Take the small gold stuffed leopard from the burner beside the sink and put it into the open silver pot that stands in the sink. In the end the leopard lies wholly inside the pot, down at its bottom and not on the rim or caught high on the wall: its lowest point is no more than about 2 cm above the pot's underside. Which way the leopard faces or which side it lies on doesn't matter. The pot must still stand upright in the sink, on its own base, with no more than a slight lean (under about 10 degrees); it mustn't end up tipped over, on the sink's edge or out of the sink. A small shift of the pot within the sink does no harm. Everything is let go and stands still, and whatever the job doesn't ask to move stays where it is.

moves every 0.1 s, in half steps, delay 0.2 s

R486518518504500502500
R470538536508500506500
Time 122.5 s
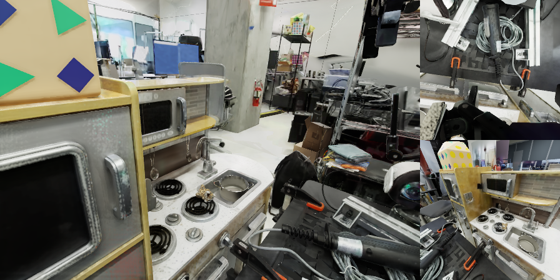C522 R566500336506598481455486412088e646422263

R458554552510498506500
R454566560508498506500
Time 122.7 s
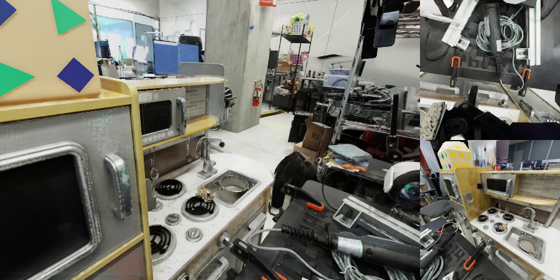C522 R565500336505598482455487412088e645422263

R454568566508498504500
R466552554506496502500
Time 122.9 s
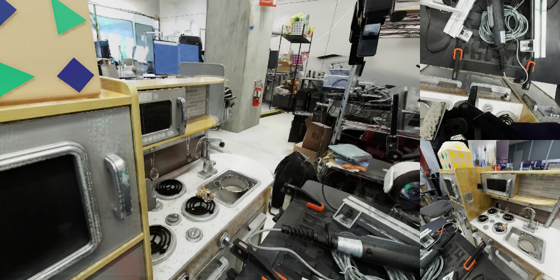C522 R562504340503599485455488411088e643421265

R466550556506496502500
R462552560508494504500
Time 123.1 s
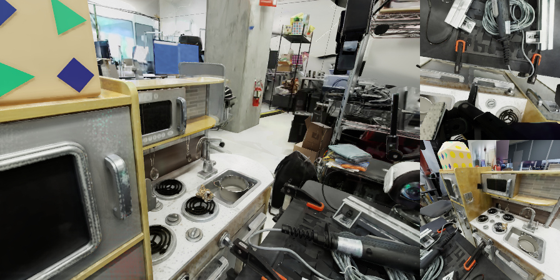C522 R559509344501599487455489411088e640418268

R456556568508494506500
R468546554506494504500
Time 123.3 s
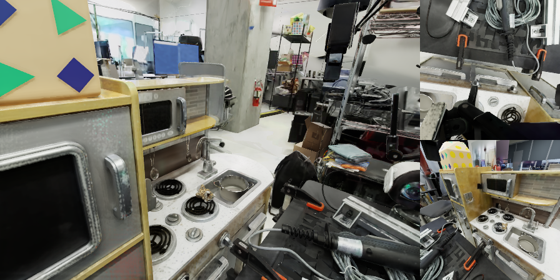C522 R556513347501599488455490411088e636416271

R466550554506494502500
R460550558508494504500
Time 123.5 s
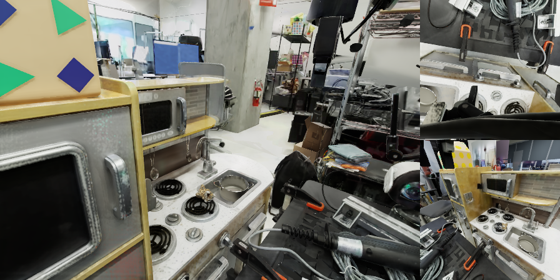C522 R553516351499600490455491411088e633414275

R452554566508494504500
R462542556506494502500
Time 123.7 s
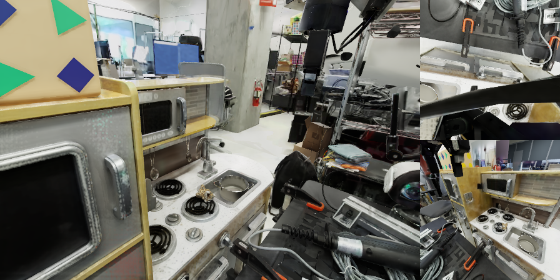C522 R551520354498600491455492411088e629412278

R460544560506494502500
R454546566506494504500
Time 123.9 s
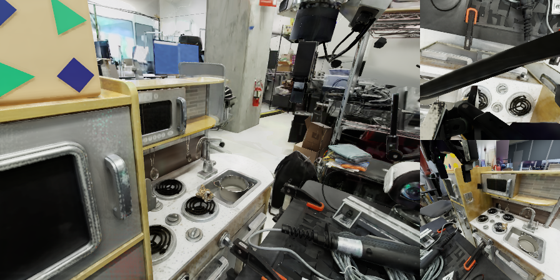C522 R548524357497600494456493411088e626411282

R448552572508496506500
R458542558506496504500
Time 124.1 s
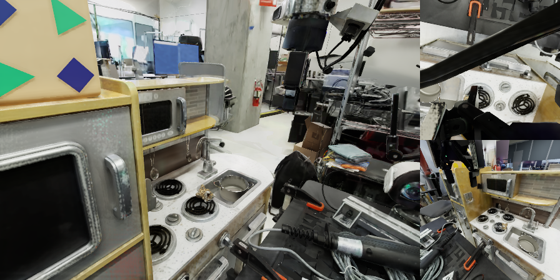C522 R545528361496600495456494410088e621410285

R454546558504496504500
R448548562504496506500
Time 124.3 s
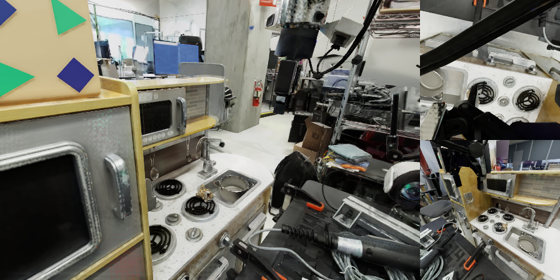C522 R543531365495600498457496410088e617409289

R442554568506496508500
R452544558504496506500
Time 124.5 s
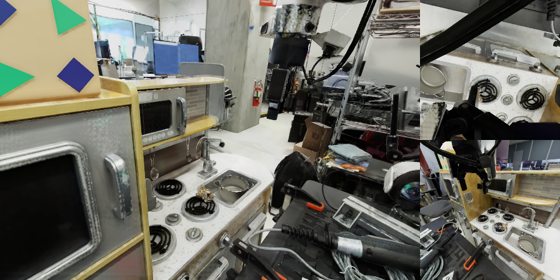C522 R540535368495600499457497410088e612409293

R454550558504496504500
R450554562506496506500
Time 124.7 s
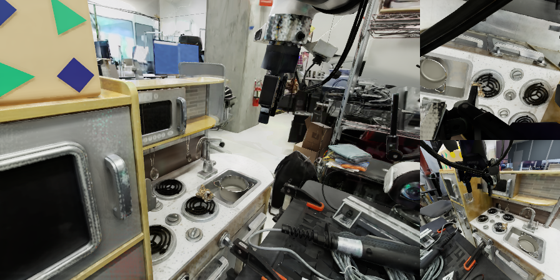C522 R537539372493600501457498410088e608409297

R444560568508496508500
R454548556506496506500
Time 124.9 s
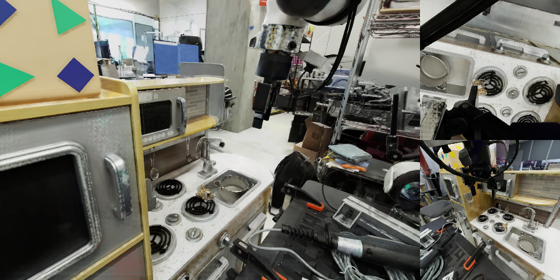C522 R535542375492600502458498409088e603410301

R456554556506496504500
R452558560506496506500
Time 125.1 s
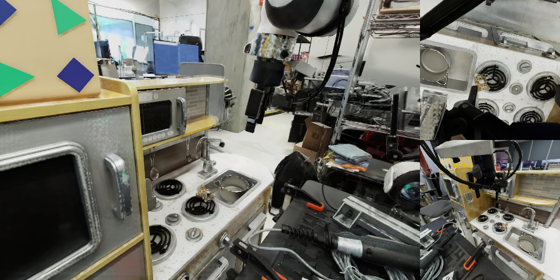C522 R531546379490599504458499409088e598411305

R448566564508496506500
R456554554508496506500
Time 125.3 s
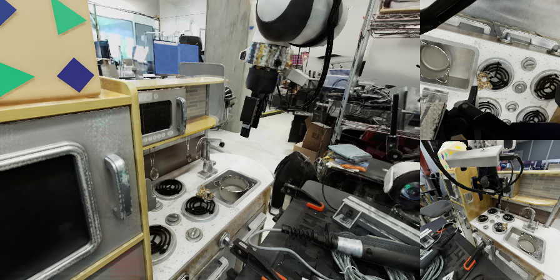C522 R529550382489599505458500409088e593413308

R456562550508496504500
R452566550508496506500
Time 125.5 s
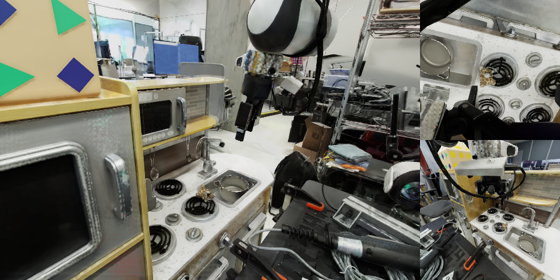C522 R527555385488599506458501409088e588415312

R450574554508496508500
R458560546506496506500
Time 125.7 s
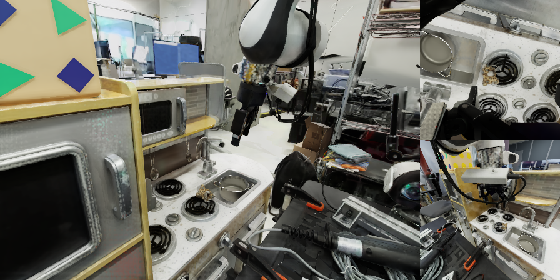C522 R524559388487599508458502409088e584417315

R462566548508498506500
R462572550508498506500
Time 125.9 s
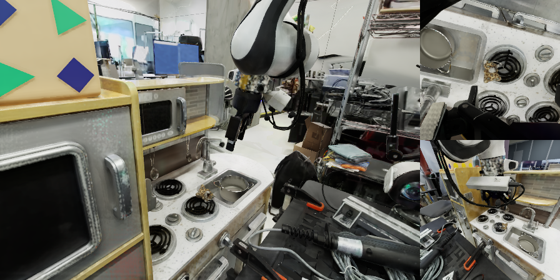C522 R521564390486599510459503409088e579420318

R458580552508496508500
R466564544506496506500
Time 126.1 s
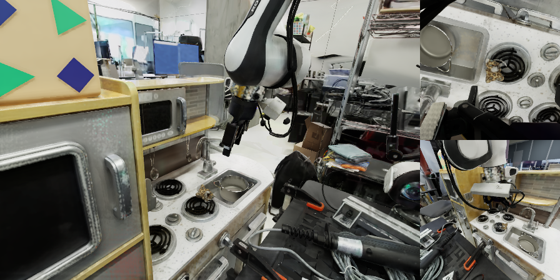C522 R519569392485598511459504409088e575424322

R468568542506498506500
R470564540508498508500
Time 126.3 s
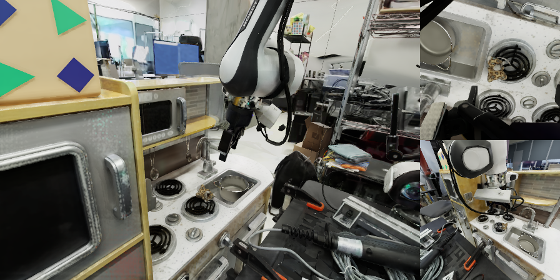C522 R517574394484598513459505409088e572427325

R468560536508498508500
R472556532506498506500
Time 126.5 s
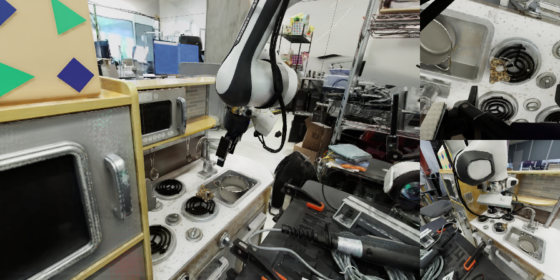C522 R516579396483598514459506409088e570431329

R476542530506498506500
R478534526504498504500
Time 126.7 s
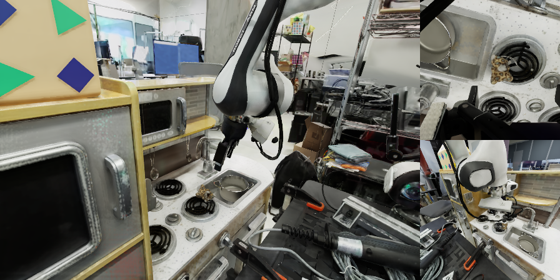C522 R515584398482597515459507409088e568435332

R480526524504498504500
R482522522
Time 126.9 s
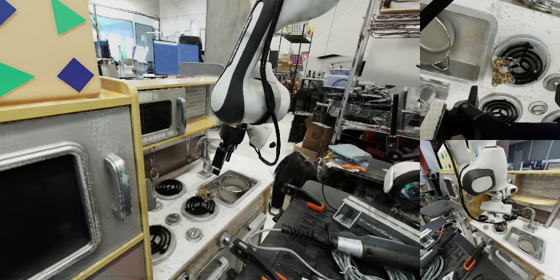C522 R514587399482597516459507409088e566438334

R484518520
R486518520
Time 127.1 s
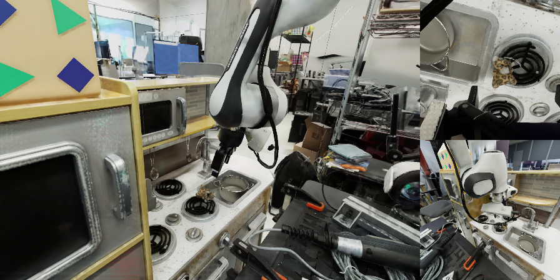C522 R513590399482597516459508409088e565440336

R486518520
R486518520
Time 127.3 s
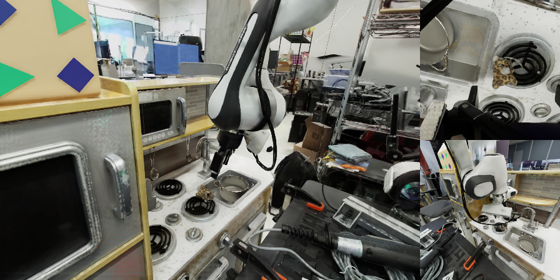C522 R512591400482597516459508409088e565441336

R486514518
R488508516
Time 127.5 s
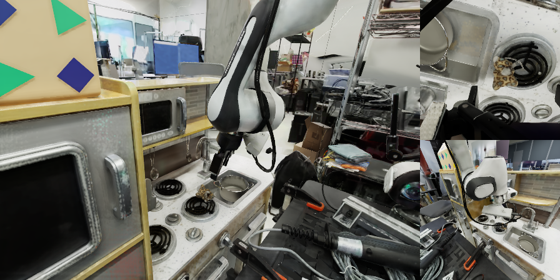C522 R512592400482597516459508409088e564442337

R490504516
R490500514
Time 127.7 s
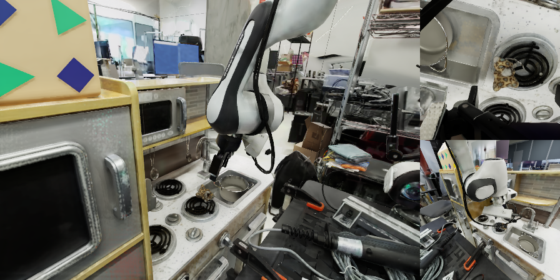C522 R512594400482597516459508409088e564443338

R492498514
R492498514
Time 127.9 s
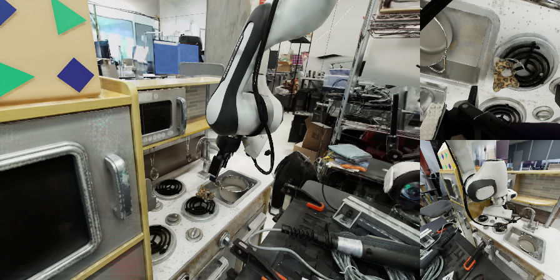C522 R512594401482597516459508409088e564444338

R494498512
R496500508
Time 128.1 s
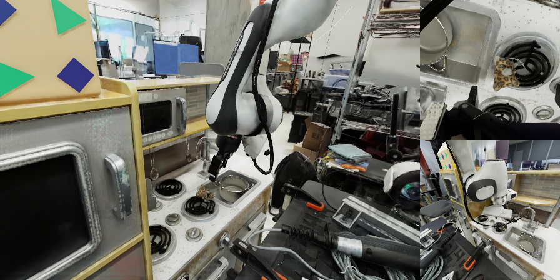C522 R511594401481597517459508409088e564444338

R498500504
hold
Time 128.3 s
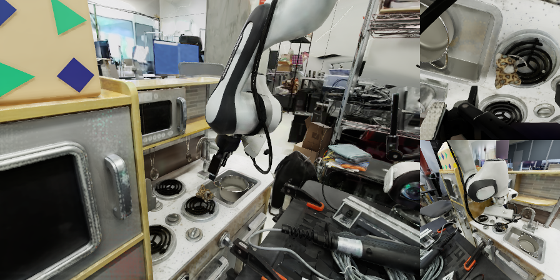C522 R511594402480597517460508409088e564444339

hold
hold
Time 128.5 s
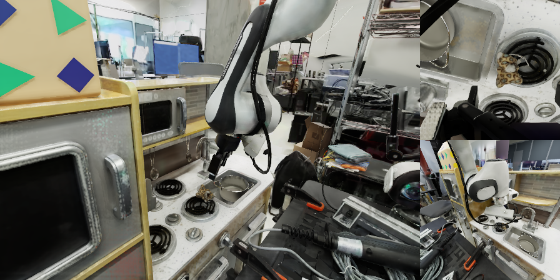C522 R511594403480596517460508409088e564444339

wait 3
R492520502
R484538506
R472564510500498500500
R466584514
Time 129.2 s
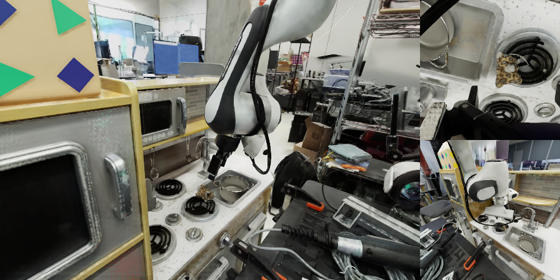C522 R510595402480596517460508409088e564445340

R470576516
R472574518
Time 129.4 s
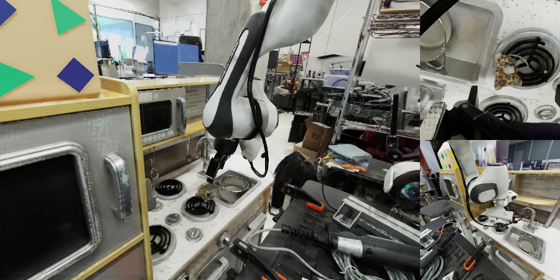C522 R509598403480597517460508409088e562448341

R474564518
R476556518
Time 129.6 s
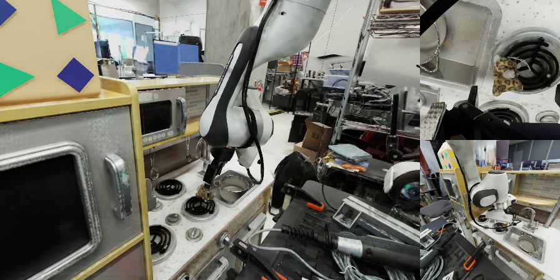C522 R507604403480597516460507409088e560453343

R478542514
R482536512
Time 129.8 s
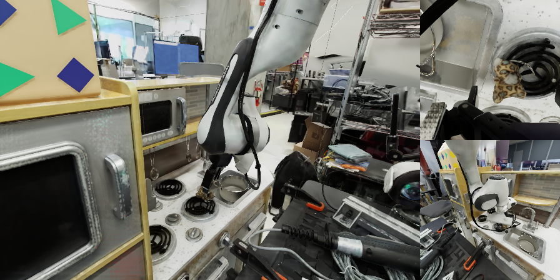C522 R506609404480597516460507409088e559457344

R484530510
R486526508
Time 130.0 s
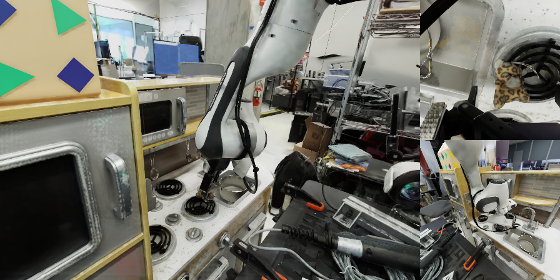C522 R505612405480597516460507409088e558461345

R488522508
R488522506502496500500
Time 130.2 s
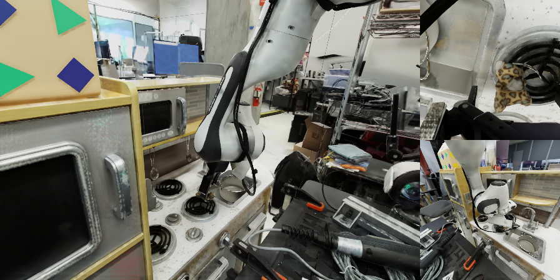C522 R504614405480597516460507409088e557463346

R488520506
R490522506
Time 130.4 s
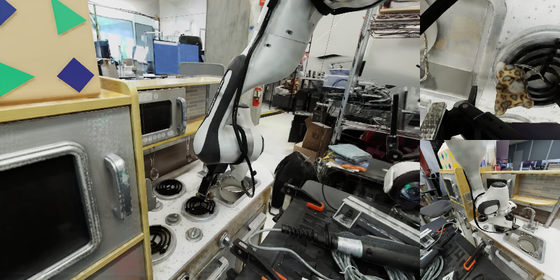C522 R504616406480597517460507409088e557464346

R492518506
R494512506502496500460
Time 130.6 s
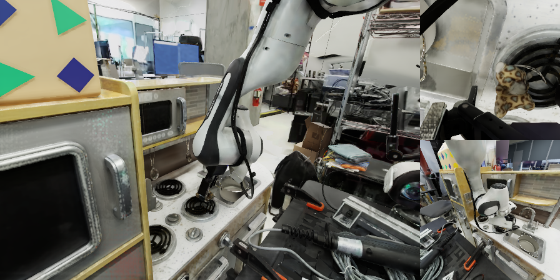C522 R503617406480596517460507409088e556466347

R494506504502496500460
R494502504502496500460
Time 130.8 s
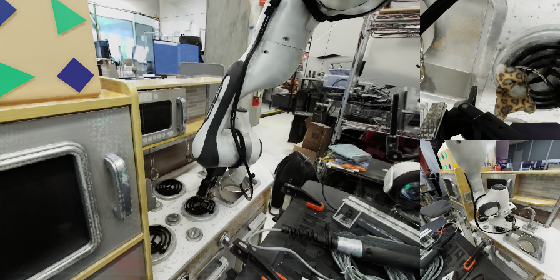C522 R503618406480596517460507409086e556467347

R496500502502496500460
R496500502502496500460
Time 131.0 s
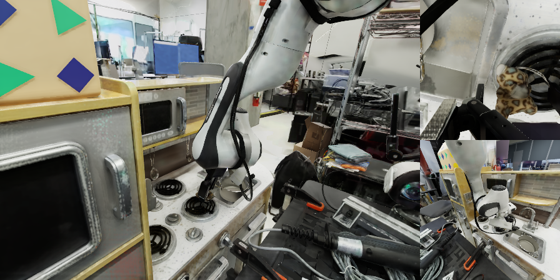C522 R503619406479596517460508409071e556468347

R498502500500498500460
R500502500500500500460
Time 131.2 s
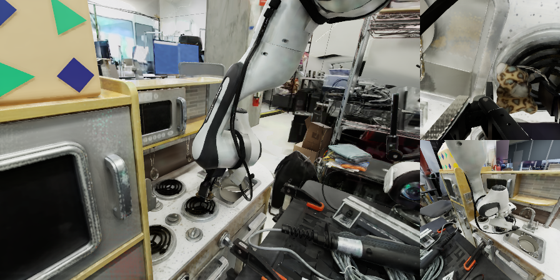C522 R503619407479596517461508408052e556468347

R500502500500502500462
R500500500500502500468
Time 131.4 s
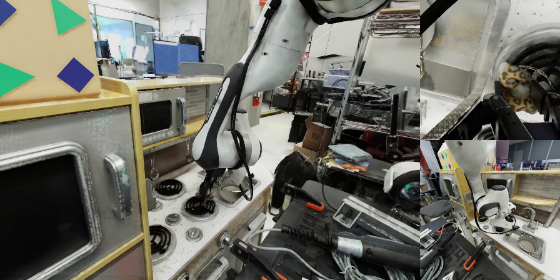C522 R502619407479596517462508408035e556468347

R500500500500502500468
R500500500500502500468
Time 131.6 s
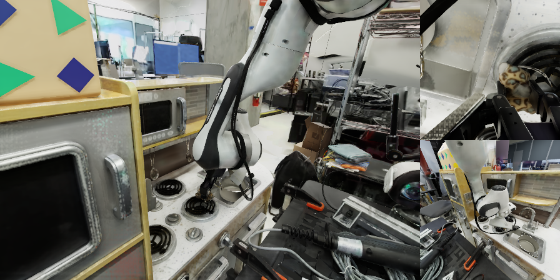C522 R502619407479596517462508408032e556468347

hold
hold
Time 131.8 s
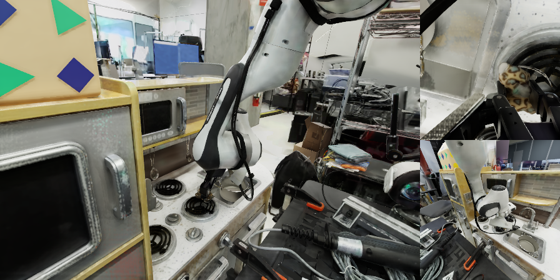C522 R502619407479596517462508408032e556468347

hold
hold
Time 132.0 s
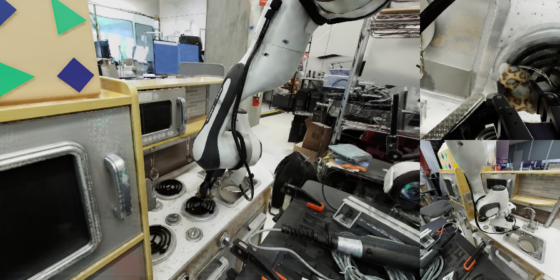C522 R502619407479596517462508408032e556468347

hold
hold
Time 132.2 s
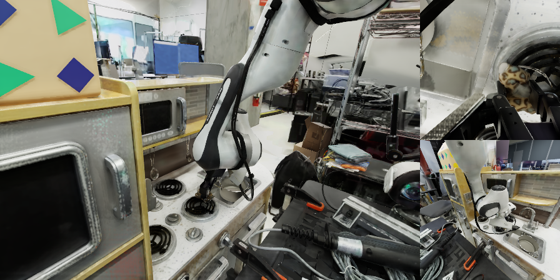C522 R502619407479596518461508408032e556468347

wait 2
R506482498
R510462494498500498490
R528432502
R548406510494500494490
R568406526492500492490
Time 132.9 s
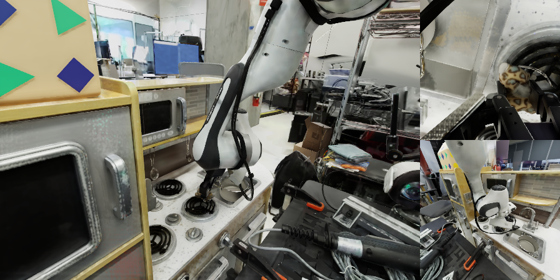C522 R502618407479596518461509408032e556467347

R580418538490500490490
R578438536490498492490
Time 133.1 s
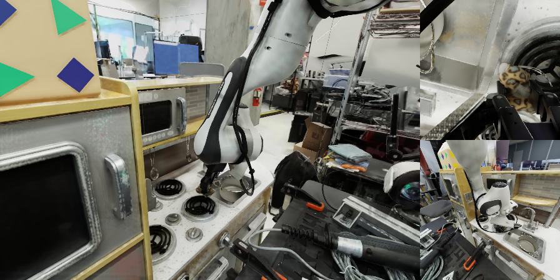C522 R504613410479596519461509408032e558464347

R576462540490496492490
R572478544490494492490
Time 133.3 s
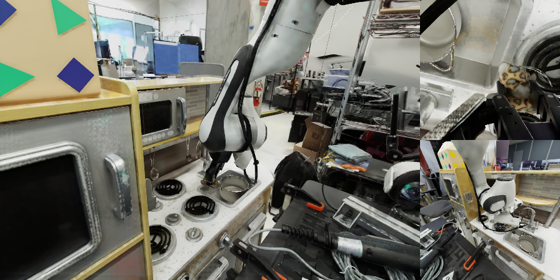C522 R508608415481596518460509409032e561460347

R562486544490494492490
R556488554492494492490
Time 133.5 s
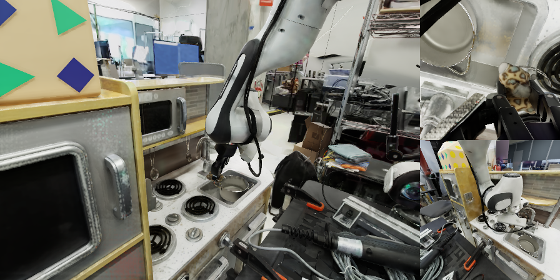C522 R513606419482597517459508409032e564458349

R552490562492494494490
R546494560492494494490
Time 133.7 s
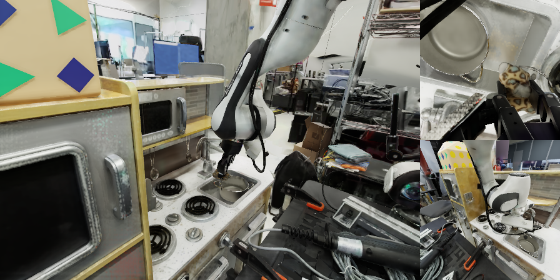C522 R519606423484597515459508409032e566458351

R542506558492494496490
R538514552494494496490
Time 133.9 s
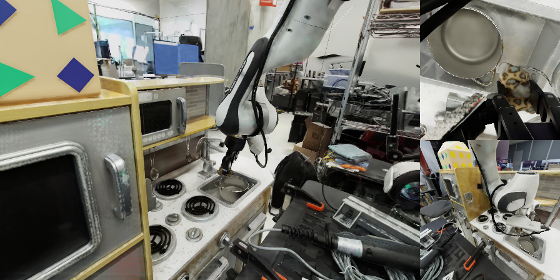C522 R523605428485598514459507409032e568458352

R530518544494492496490
R524520536494492496490
